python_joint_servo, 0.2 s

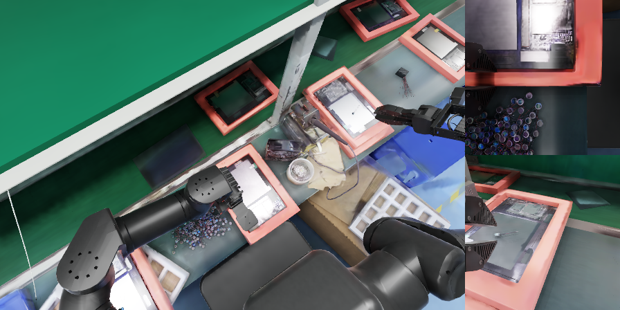R joints 52 -51 -67 -68 -134 67 -14, 267 -667 109, 74 18 -65, -61 -25 -76, 20. L joints -95 16 -116 -105 -5 2 -68, 311 -27 32, 1 0 -100, 1 100 0, 19. Camera 207 20 924, 26 -18 -95, -56 -83 0
right.servo_j([0.908, -0.887, -1.162, -1.184, -2.343, 1.172, -0.250])
right.gripper.move(0.020)
left.servo_j([-1.656, 0.273, -2.029, -1.838, -0.087, 0.030, -1.180])
left.gripper.move(0.019)

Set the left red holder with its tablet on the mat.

left.servo_j([-1.645, 0.273, -2.024, -1.824, -0.090, 0.019, -1.182])
left.gripper.move(0.033)
